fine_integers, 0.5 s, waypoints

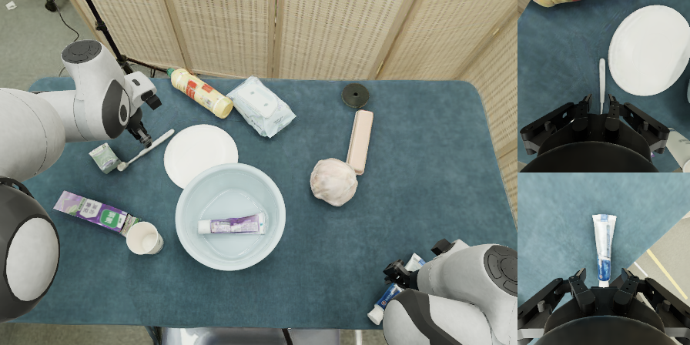R 287 -328 83, -7 1 -100, -66 -75 3, 72. L 612 349 63, -1 0 -100, -66 -75 1, 34. Camera 234 -8 851, 37 4 -93, 11 -99 0
28651,-32803,8270,29262,-11067,-1070,7222,61218,34859,6265,29373,-11050,-104,3414

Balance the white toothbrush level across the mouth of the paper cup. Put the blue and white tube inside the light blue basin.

28535,-33230,2649,29259,-11100,-1061,7200,60987,34291,2085,29369,-11064,-100,3392
